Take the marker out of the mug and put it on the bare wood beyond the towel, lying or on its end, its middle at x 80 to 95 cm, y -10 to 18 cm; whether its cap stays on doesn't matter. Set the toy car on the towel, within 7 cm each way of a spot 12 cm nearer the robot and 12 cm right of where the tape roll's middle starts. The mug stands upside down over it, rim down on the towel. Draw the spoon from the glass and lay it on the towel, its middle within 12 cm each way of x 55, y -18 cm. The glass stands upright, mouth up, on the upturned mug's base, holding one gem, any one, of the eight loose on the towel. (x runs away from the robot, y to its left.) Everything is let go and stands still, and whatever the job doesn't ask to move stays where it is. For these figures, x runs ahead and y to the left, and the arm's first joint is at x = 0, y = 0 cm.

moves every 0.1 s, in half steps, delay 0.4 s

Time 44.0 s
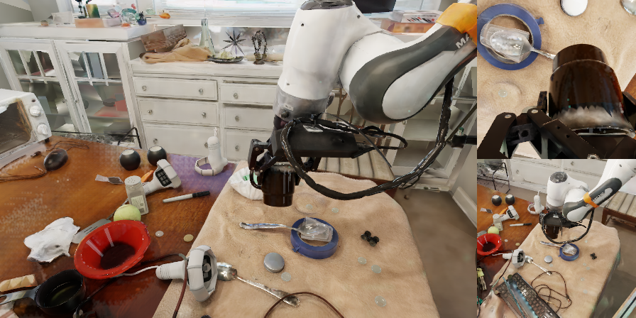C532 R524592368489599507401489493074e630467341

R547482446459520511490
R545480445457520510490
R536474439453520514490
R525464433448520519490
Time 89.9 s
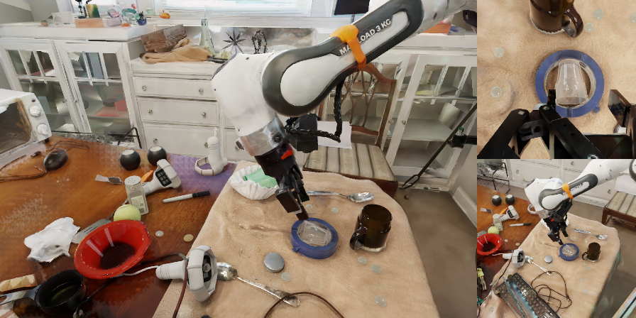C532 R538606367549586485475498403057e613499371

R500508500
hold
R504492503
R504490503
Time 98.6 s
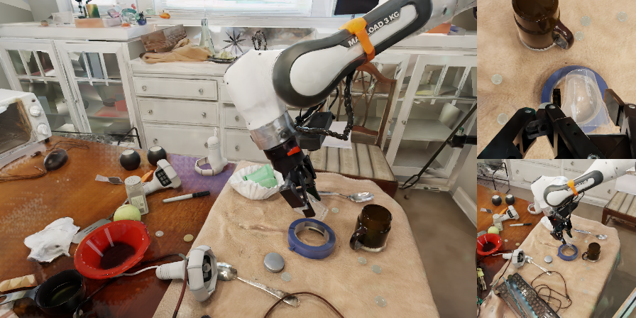C532 R543602367544587477450502414047e621494372

R554470494535548507490
R554474496538548505490
R555478498538548503490e523402354
R557482502541548499490
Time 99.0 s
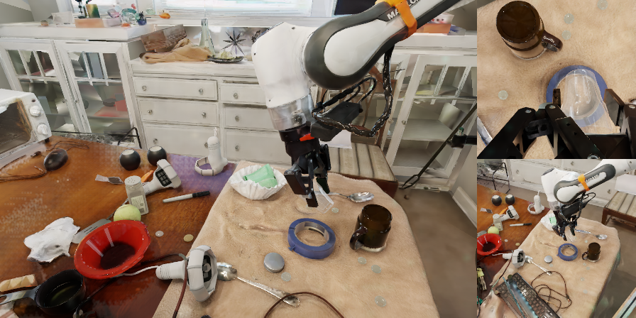C532 R545596366531592478430507429047e631482365

R558484505541548497490
R558488507543548496490
R559490511543548496490
R561496513546548494490
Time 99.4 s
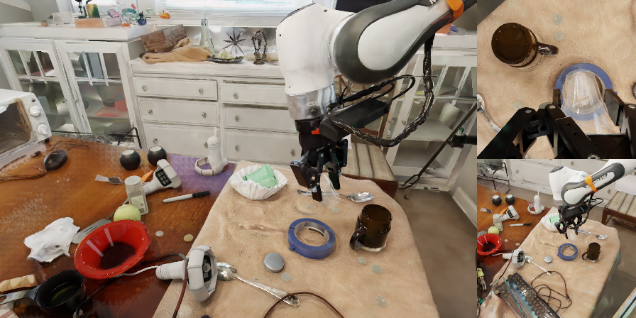C532 R548592364524596485415513450047e636471353

R563500522549548491490
R566502528553548487490e444494274
R563502532555546488490
R556500527551548489490
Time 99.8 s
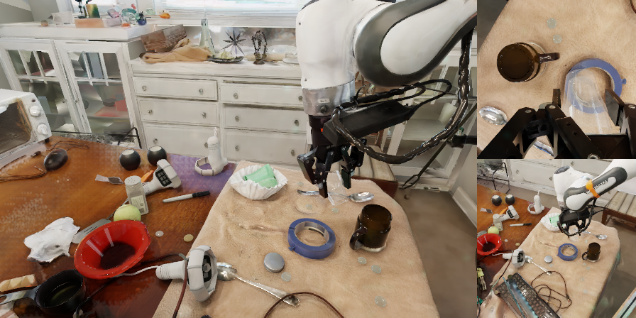C532 R551589362520598491405517474047e635463333

R552498526548548493490
R551498524544548494490
R549500521544548494490
R547500519542548493490
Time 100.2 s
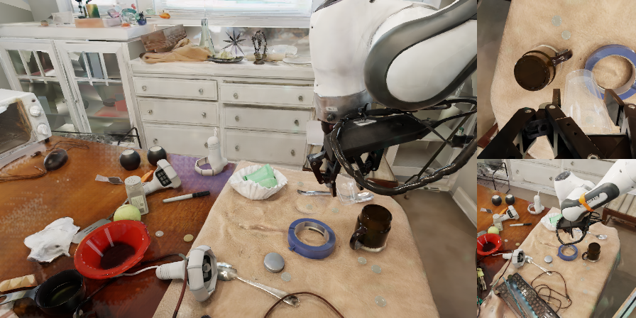C532 R557589362526596507403526500047e629461309

R548502515542548492490
R550502513541548489490
R552502514541548489490
R554502516539550489490
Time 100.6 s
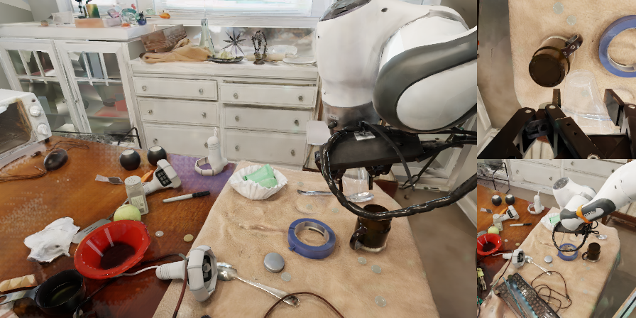C532 R561588364531593518407525527047e626464294

R554502518539550489490
R554504518539550489490
R550506517539550489490
R546510517539550489490
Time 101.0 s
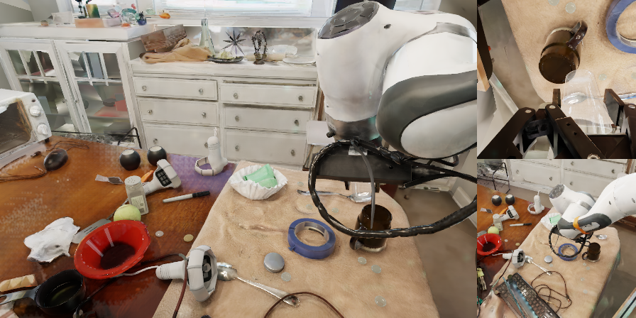C532 R565587363538588527417520552047e623468283

R542512516539550489490
R534518514530540489490
R526522515524530492490
R522524514516522493490
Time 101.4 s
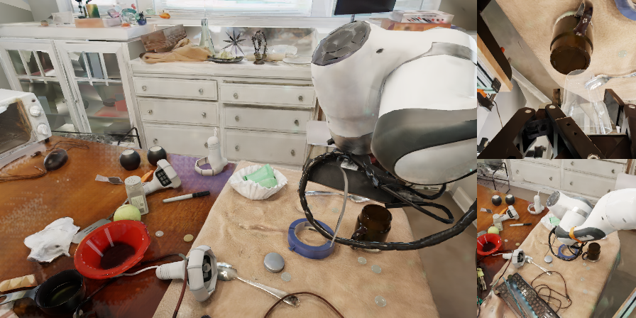C532 R571588363548582531433512573047e619474275

R518524513511518494490
R516524513509516496490
R514524511507514495490
R514524511507514495490
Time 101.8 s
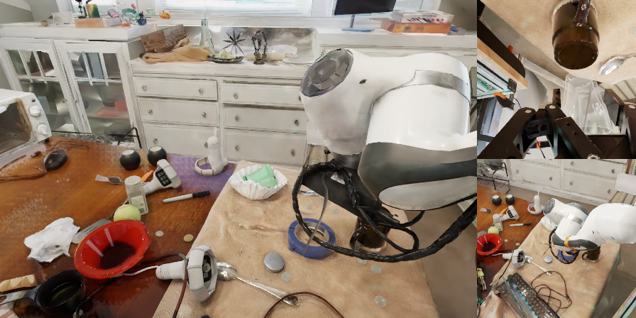C532 R574590363555576534445503583047e614480269

R512520510505512495490
R510514510503510496490
R508510510501508496490
R507508507500506498490
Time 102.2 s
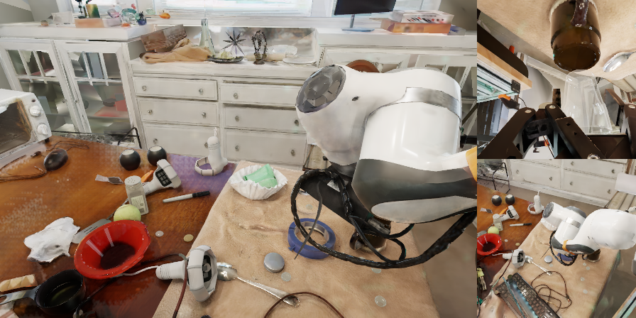C532 R576593364558574534449500586047e611483268

R507508507500506498490
R509508508500506498490
R509508508
R505504507
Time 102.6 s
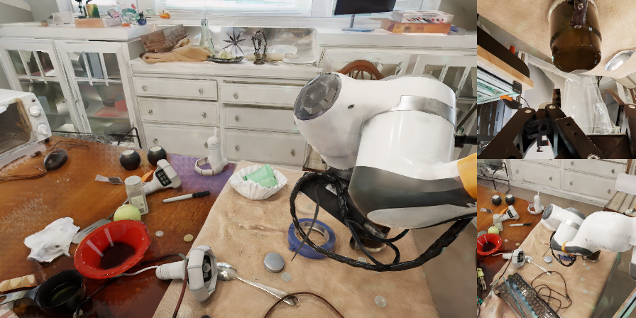C532 R576594364559574534451499587047e610485267

R501502504
hold
hold
hold
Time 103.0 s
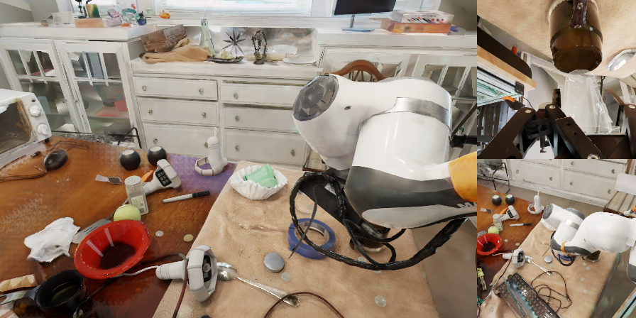C532 R577595365560573532454499589047e609486267

hold
hold
hold
R501506496
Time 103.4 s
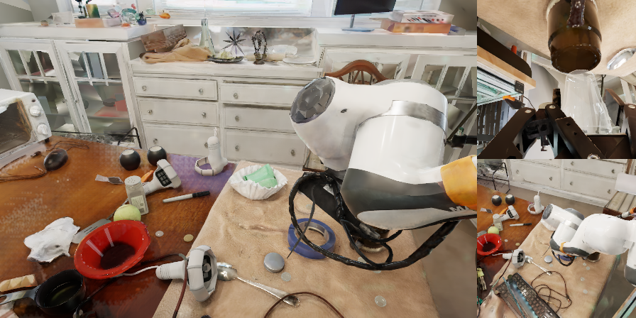C532 R577595365560573533453499588047e608487266

R501512496498500500490
R501518496
R503522496
R502524498498500500490
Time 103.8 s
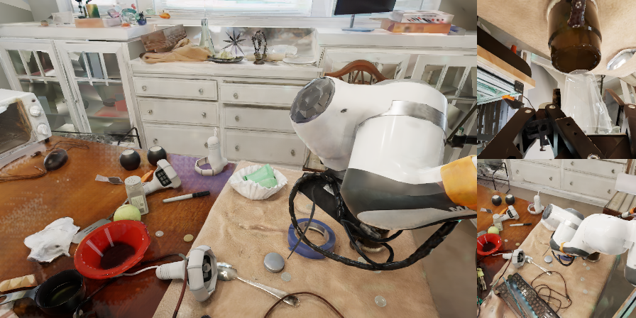C532 R577595365560573533453499588047e608487266

R500522500
R497516504
R495510505
R495506507
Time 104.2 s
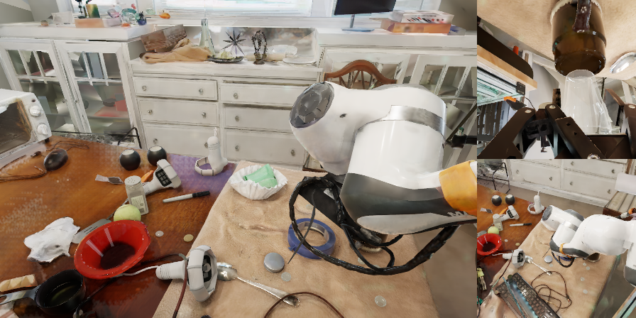C532 R577597364561573532453501588047e607487267

R493506507
R495506507
R495506507
R495506507
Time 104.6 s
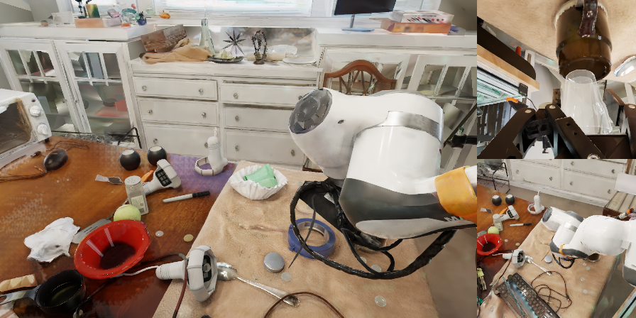C532 R577599363562572531454502589047e606488267

R497504506
hold
hold
hold
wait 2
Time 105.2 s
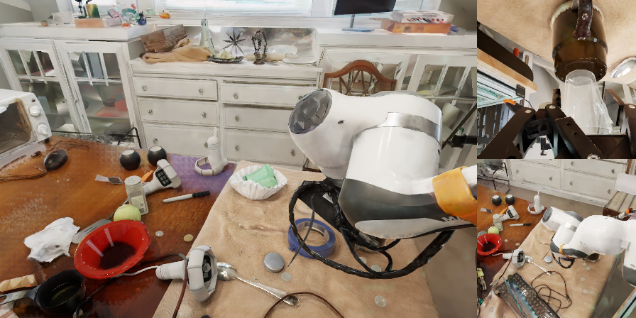C532 R577599364561573532453501588047e606488267

R500500498500500500523
R500500498500500500523
R500500498500500500523
R500500498500500500517
R500500498500500500509
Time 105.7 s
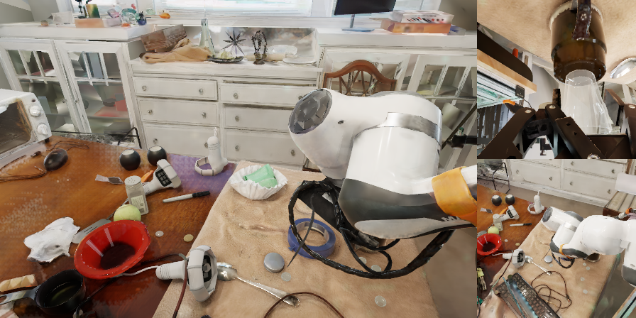C532 R577599364561573532453501588047e606488267

hold
hold
hold
hold
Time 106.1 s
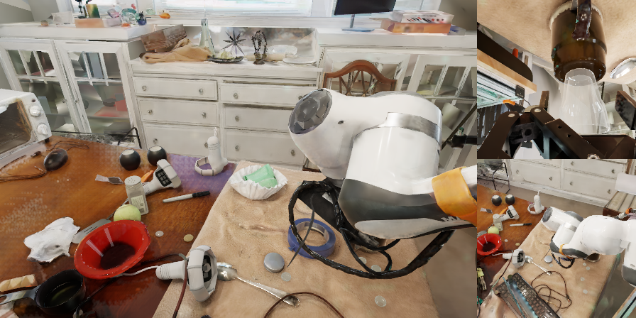C532 R577599364561573532453501588070e606488267

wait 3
R481466490500498500500
R461434481498496502500
R454418485493480505500
R456414494488468508500
R473430503484458507500
R488450510482452509500
R499468518480450509500
R505480519478448508500
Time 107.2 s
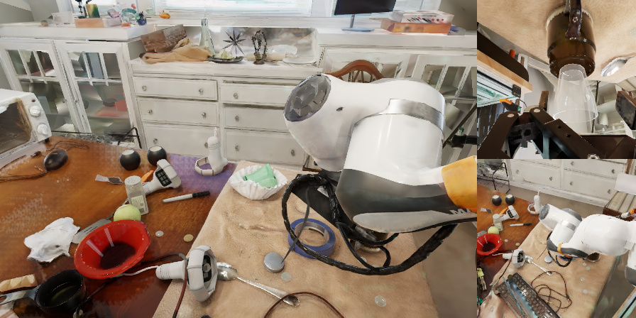C532 R570591363556575536447499585070e611486266

R506488521476448508500
R504494521477448506500
R502498523477446506500
R500502524477446504500
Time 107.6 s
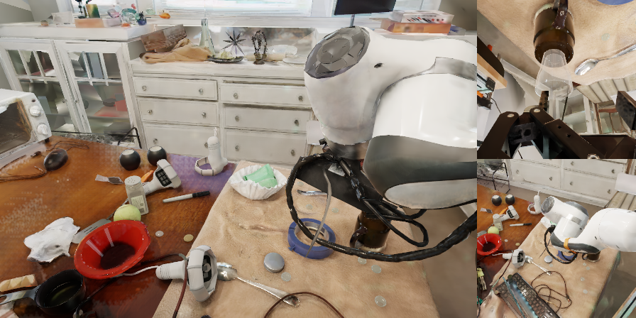C532 R565583365542580543428500570070e620480265

R498506524477446502500
R496510524475446502500
R493514525476446500500
R493518527474446499500
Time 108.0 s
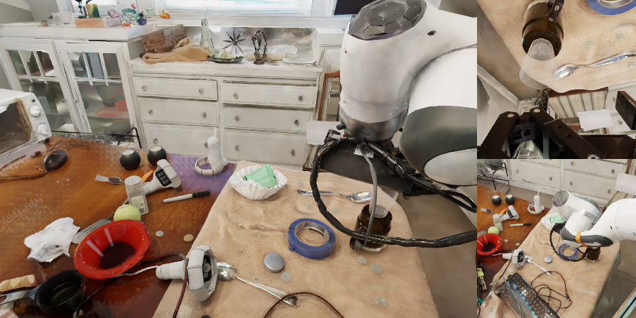C532 R564581369526586544413502549070e628474269

R493522527474446497500
R491526527474446495500
R489530528474446495500
R487534528474446495500
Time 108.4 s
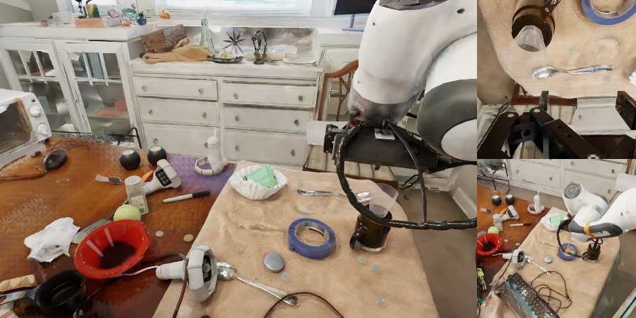C532 R561580373514590541403503525070e633468277

R484536530474446495500
R480536529475446493500
R476538530473446493500
R474540532473446493500
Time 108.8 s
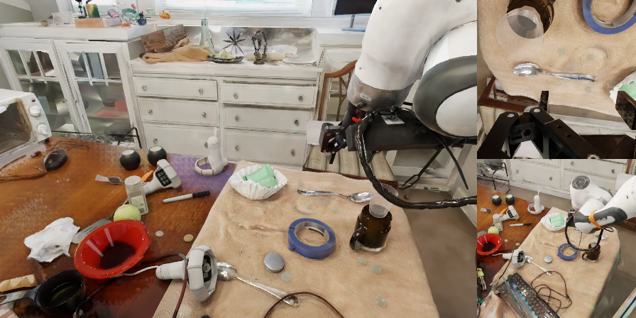C532 R559581378505594534400506499070e634464288

R475546538472446495500
R476552542474446495500
R476562542474446495500
R474570542474446495500
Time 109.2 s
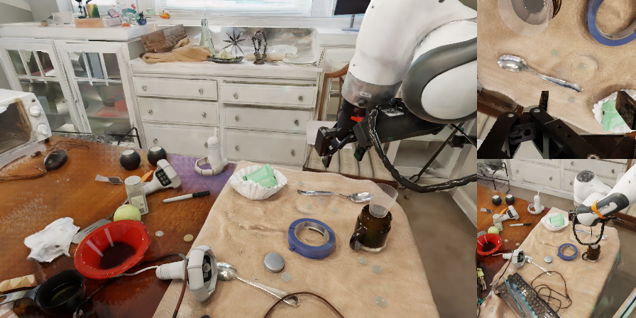C532 R557585382501597525404507474070e634461303

R472584540474448495500
R475590538474452495500
R480586531476460496500
R485580524481470494500
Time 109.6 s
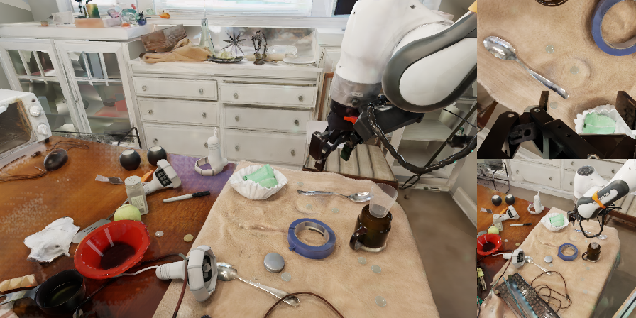C532 R554591388498599515414506450070e634461322

R491570517487478494500
R496558511491484494500
R499550506493486493500
R501542506495488493500
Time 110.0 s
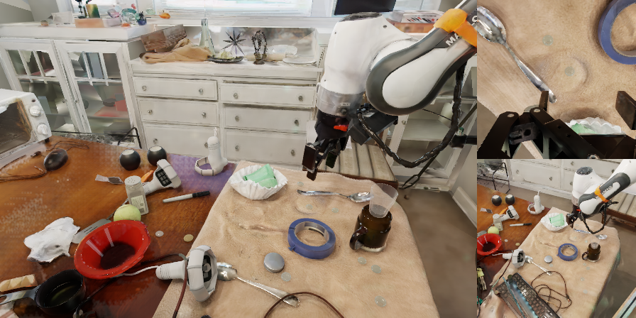C532 R551601393497600505425501433070e635466341

R505536507498488491500
R507534507498490491500e483520525
R509534506498490491500
R509534506499490492500
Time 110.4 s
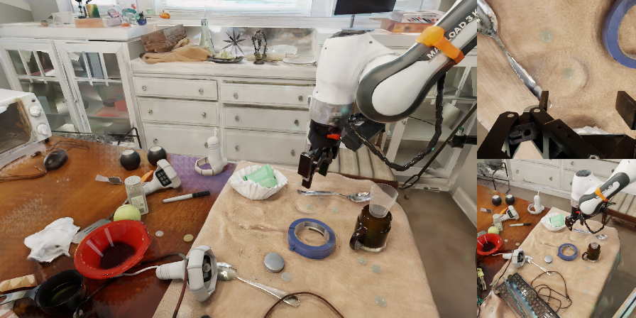C532 R549607394496600501429498430070e634470352

R509530504499490492500
R511524504499492494500
R511520504499492494500
R513518505499494494500
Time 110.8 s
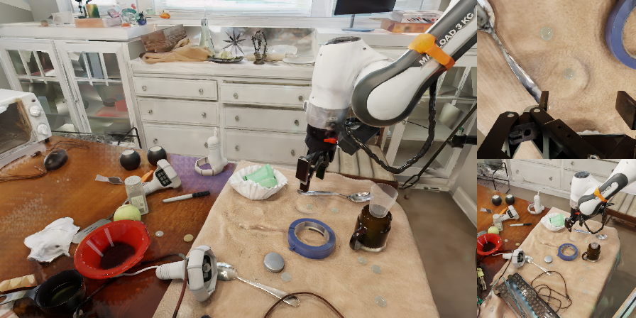C532 R548610395497600500430498428070e633472354

R513516505501494494500
R514516503501494494500
R512514502499494494500
R506510499499496496500
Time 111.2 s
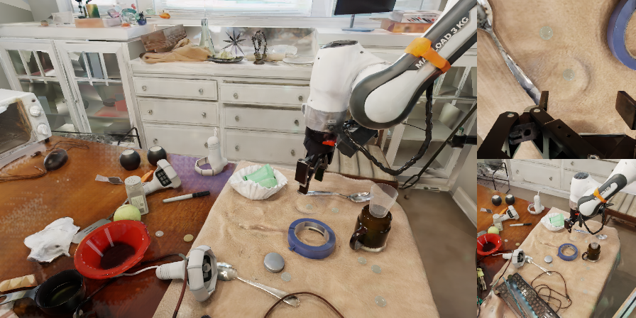C532 R548612395497600500431498428070e633473356

R502504500
hold
hold
hold
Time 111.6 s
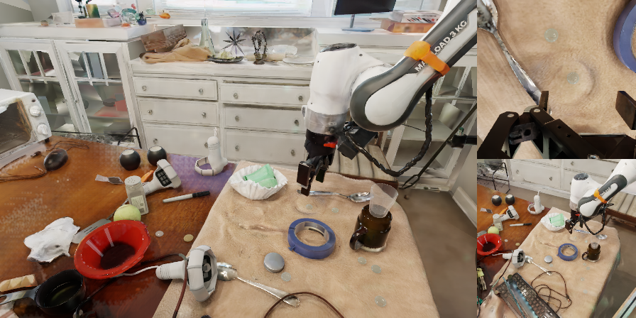C532 R549613395499600500433499426070e632474356

hold
hold
R502522500500500500460
R502540500500500500460
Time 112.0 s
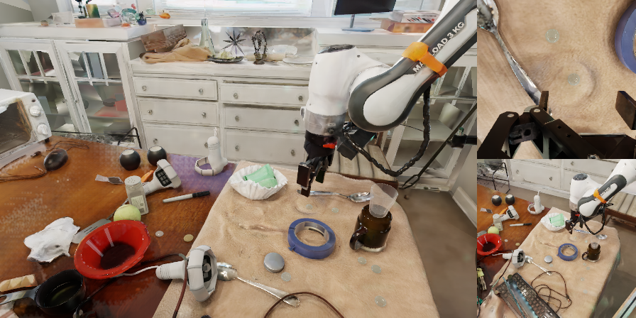C532 R549614395500600500433500426070e632474357

R500554500500502500462
R494554499500504502471
R488548498499504504480
R486540499499504506489
R486530499501506506500
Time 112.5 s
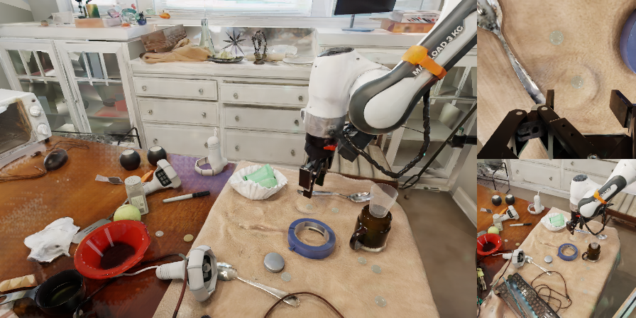C532 R551617396502600500435501424051e631476358

R486526501501506506500
R486522499501506504500
R486520499501504504500
R486520497501504506500
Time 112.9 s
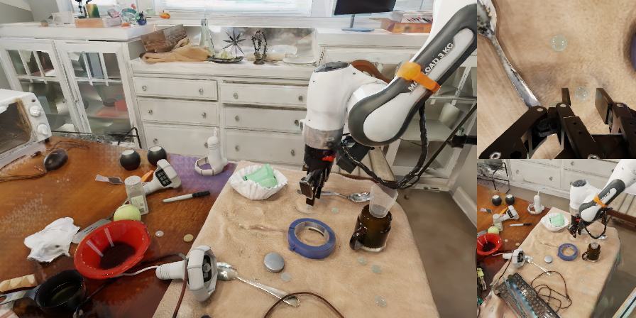C532 R551623395502600499435501424030e629479362

R488518498501504506500
R490514498501506506500
R490508498501506506500
R488504498501506506500
